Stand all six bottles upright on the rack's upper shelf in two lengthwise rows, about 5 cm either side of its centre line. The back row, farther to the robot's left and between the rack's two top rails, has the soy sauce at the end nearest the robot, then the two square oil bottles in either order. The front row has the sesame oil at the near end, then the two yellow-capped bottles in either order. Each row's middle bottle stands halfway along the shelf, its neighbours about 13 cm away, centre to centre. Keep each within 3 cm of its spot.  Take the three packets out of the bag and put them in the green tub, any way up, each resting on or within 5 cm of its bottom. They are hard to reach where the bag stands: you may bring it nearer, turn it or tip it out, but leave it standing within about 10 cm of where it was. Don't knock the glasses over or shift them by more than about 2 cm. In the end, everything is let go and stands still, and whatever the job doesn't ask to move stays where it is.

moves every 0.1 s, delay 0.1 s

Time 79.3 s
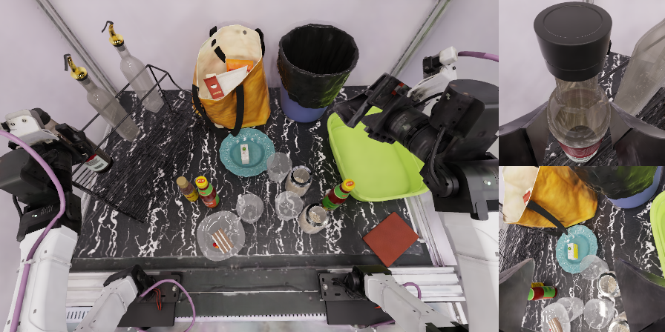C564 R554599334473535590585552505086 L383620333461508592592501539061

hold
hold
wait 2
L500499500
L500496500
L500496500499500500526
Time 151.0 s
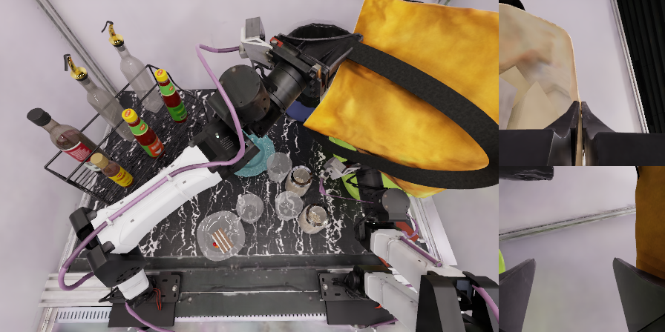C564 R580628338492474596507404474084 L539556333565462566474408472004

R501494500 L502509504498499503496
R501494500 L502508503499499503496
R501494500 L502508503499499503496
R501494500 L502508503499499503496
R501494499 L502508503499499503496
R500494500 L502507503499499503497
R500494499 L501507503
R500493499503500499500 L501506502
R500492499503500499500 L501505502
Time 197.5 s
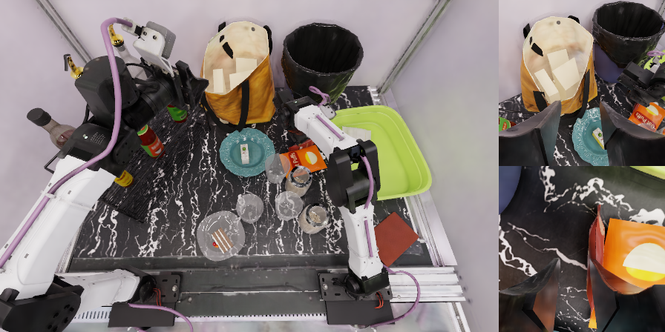C564 R549685371552578533543509410032 L471593353552509585585500448045

R498518500
R499520500497500500500
R499523500497500500500
R499523500
R499522500
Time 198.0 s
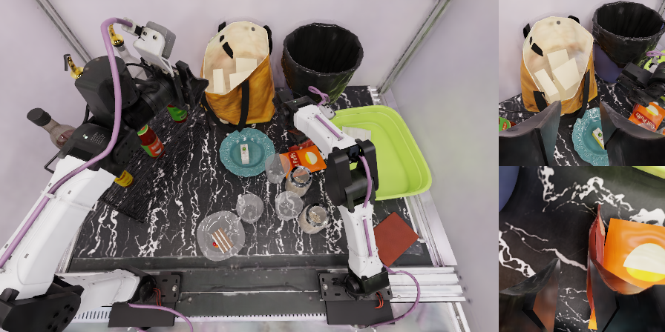C564 R549686371553579532544508410032 L471593353552509585585500448045

R499522499
R499522500
R499522500
R499522500
R499522500
R499522499
R499510499
R499499499
R499493499
R499488499
R499486499
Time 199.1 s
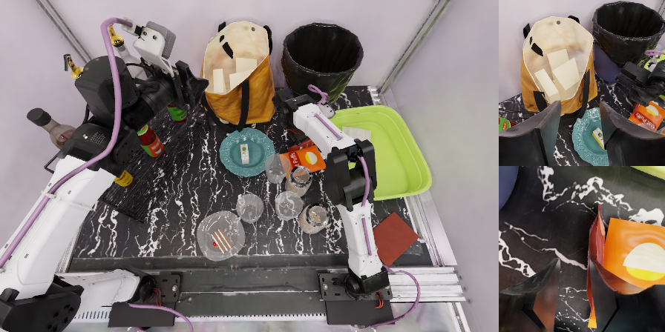C564 R549686371553579530544505410032 L471593353552509585585500448045

R499484501
R502485502
R504486503504501500500
R507488502504501500500
R510490500504502499500
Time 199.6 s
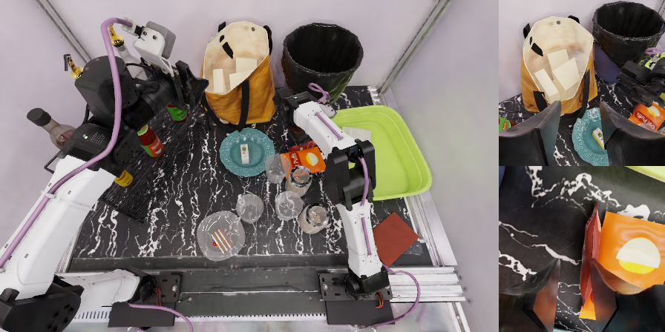C564 R549685368553581526544500410032 L471593353552509585585500448045

R511489498504502499500
R511488497504501499500
R510488498504501499500
R508488501504501499500
R505487504505501499500
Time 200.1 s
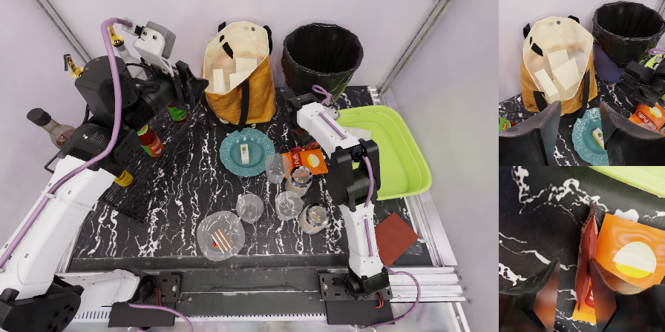C564 R552685366554581524542499409032 L471593353552509585585500448045

R503487504505500500500
R503487504505500500500
R502487504505500500500
R502487505505500500500
R501487506505500500500
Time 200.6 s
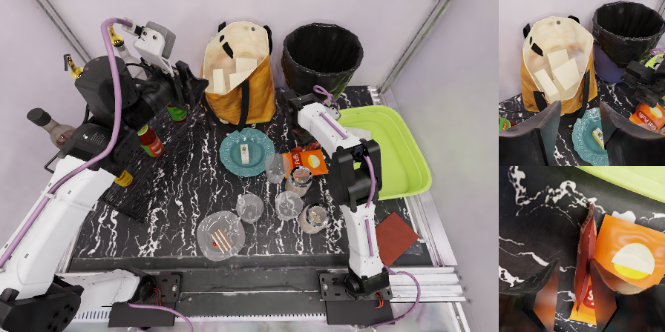C564 R553685366554581523542498409032 L471593353552509585585500448045

R500488506505500500500
R500488506505500500500
R499490505504500499500
R500493505503500499500
R500498503
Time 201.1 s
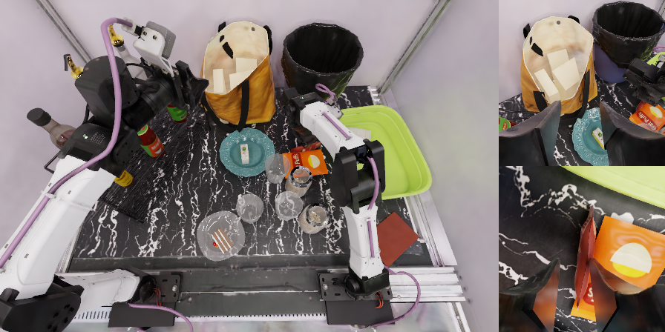C564 R553683366553581525542501409032 L471593353552509585585500448045

R500500503
R499500502
hold
hold
hold
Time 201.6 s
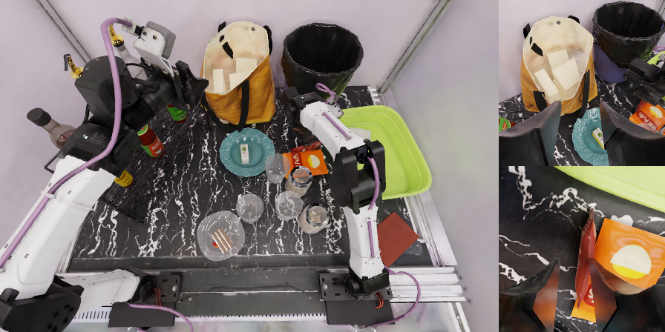C564 R554682366554580526542501409032 L471593353552509585585500448045

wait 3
R500502500
R500503500
R500503500
R500503500
R500503499
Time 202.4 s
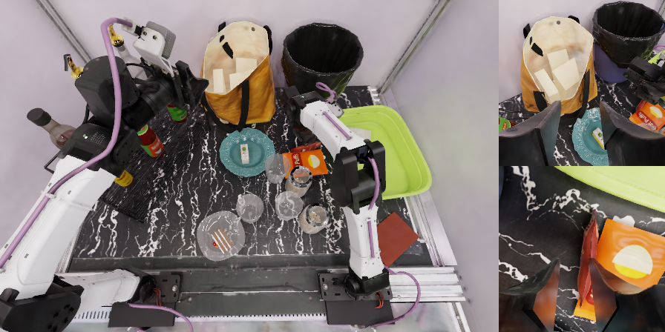C564 R553681367554580527542502409032 L471593353552509585585500448045

R500504499
R500504499
R501504495500504501500
R501503491501507502505
R501503488502510502505
R501503484502512503500
R502501485501509502500
R501498488500506502500
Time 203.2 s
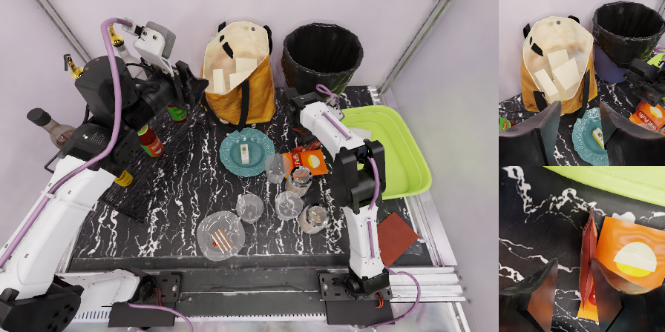C564 R554683366555580525535505406036 L471593353552509585585500448045

R500498491500504501500
R500501492
R500506492
R500511492
R500514493
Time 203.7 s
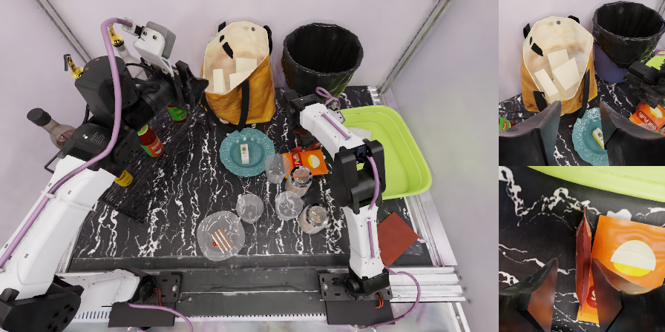C564 R554685365555580523531505405036 L471593353552509585585500448045

R499514495
R498513496
R498512497
R498509497
R499507496
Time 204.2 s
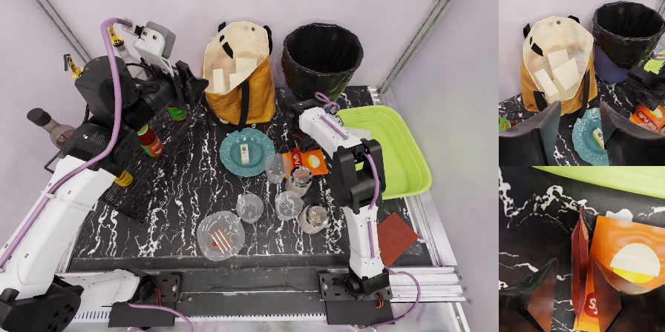C564 R554688365555580523531505405036 L471593353552509585585500448045

R499507494
R499506493
R500506493
R500506493
R499505494
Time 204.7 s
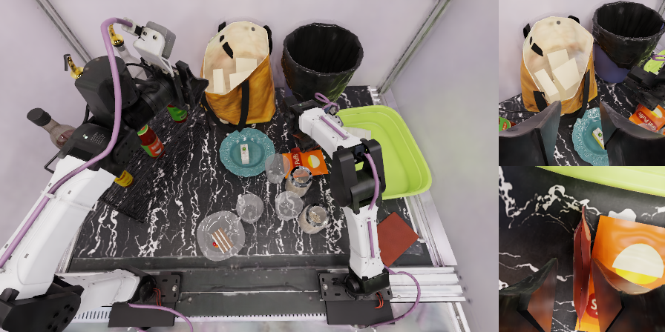C564 R554689365555580523531506405036 L471593353552509585585500448045

R499503494
R498500496
R498498498
R497497499
R498497499
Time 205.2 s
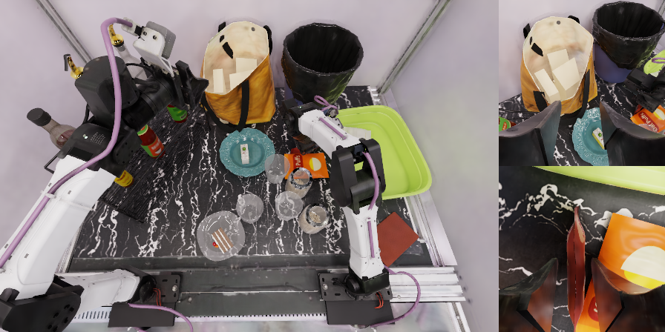C564 R555691364556580522530505405036 L471593353552509585585500448045

R498497499
R499497499
R499497499
R499497499
R499497500
R499497500
R499497501
R499497501
R499497502
R500497502
R500497502
R500497502
R500498502
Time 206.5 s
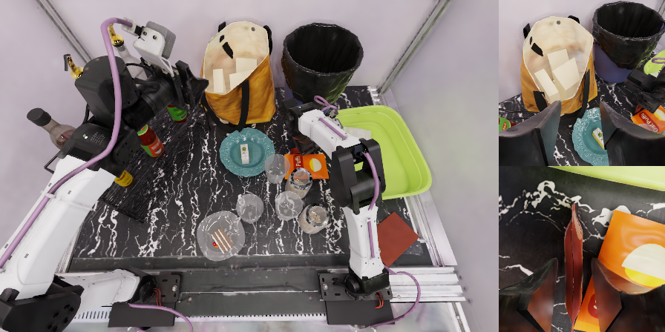C564 R554691363555581521530504405036 L471593353552509585585500448045

R500499502
R500499502
R500499502
R500499502501500500472
R500499502501500500472
R500499502501500500479
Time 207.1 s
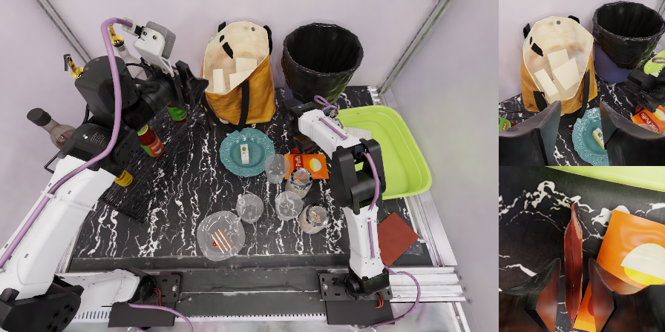C564 R554690363555581521530504405021 L471593353552509585585500448045

R500499502
R500499502
R500499502
R500499502
R500499502
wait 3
R497492501
R495485501
R488469498
R483460493499499500500
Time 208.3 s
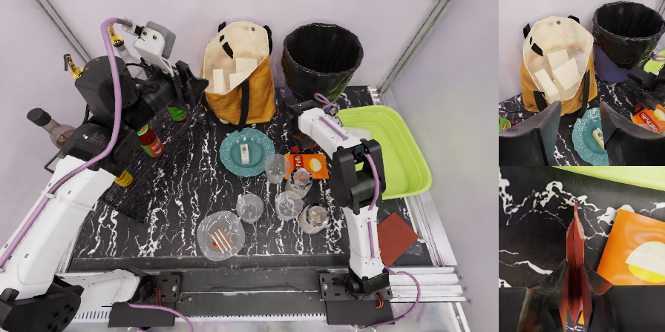C564 R553688365554580524531507405011 L471593353552509585585500448045

R483453484497497499500
R486451477495495498500
R500454472494494497500
R511457471494493497500
R529466471493491497500
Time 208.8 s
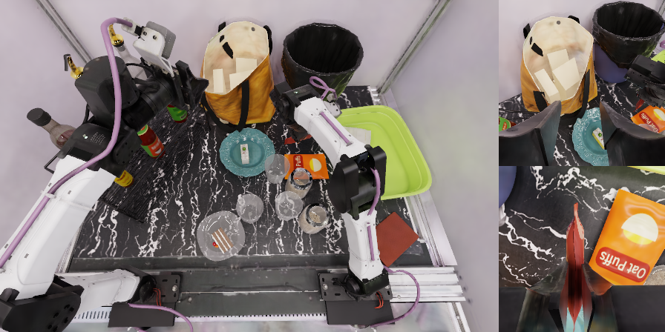C564 R546669363552580529536510407011 L471593353552509585585500448045

R541474470492490497500
R554487472491490497500
R561496478492490499500
R561504484493490500500
R557508486493488501500
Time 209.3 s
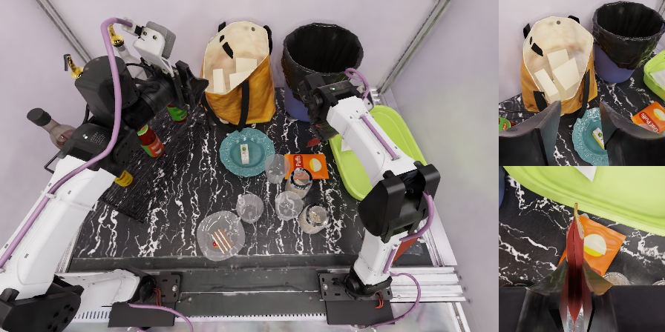C564 R563656352551581530544506410011 L471593353552509585585500448045

R554513489494488502500
R553516490495488502500
R553522490496488502500
R552526491497488501500
R548534492498489501500
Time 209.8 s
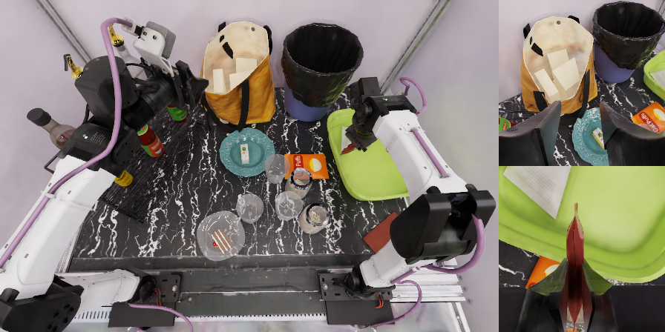C564 R586657345548583529550502413011 L471593353552509585585500448045

R545540494499489500500
R537549496501490500500
R532554497502491499500
R520554502503493500500
R511551508505494500500
